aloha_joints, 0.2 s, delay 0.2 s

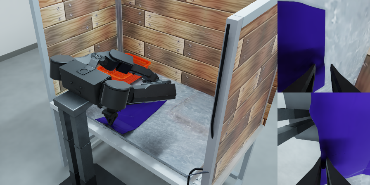R joints -69 9 120 -132 -70 -35 72, 130 -14 75, -17 -1 -99, 98 5 -17, 8. L joints 76 3 -122 34 -125 21 38, 642 12 31, 49 4 -87, 87 4 49, 29. Camera -787 -993 1208, 64 53 -56, 64 -77 0
[1.329, 0.060, -2.126, 0.596, -2.178, 0.364, 0.664, 0.29, -1.201, 0.163, 2.102, -2.298, -1.221, -0.612, 1.262, 0.08]

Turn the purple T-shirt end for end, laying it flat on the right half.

[1.475, -0.099, -2.081, 0.980, -2.151, 0.244, 0.795, 0.30, -1.195, 0.263, 2.180, -2.321, -1.157, -0.588, 1.201, 0.00]
